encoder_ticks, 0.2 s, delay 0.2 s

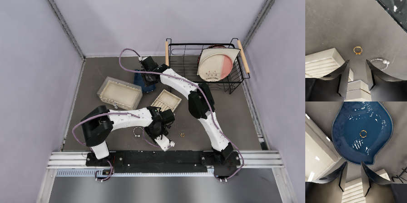R joints 42 135 122 -39 5 15, 436 77 98, 49 34 -80, 44 -89 -11, 30. L joints -66 99 63 -53 5 78, 141 43 47, -9 -7 -99, -59 80 0, 36. Camera -160 18 946, 48 3 -88, 0 -100 -3
2523,3582,3433,1602,2104,2221,30,1297,3176,2770,1446,2106,2932,36

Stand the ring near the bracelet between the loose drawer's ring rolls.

2523,3581,3433,1602,2104,2221,30,1295,3184,2752,1472,2106,2929,37
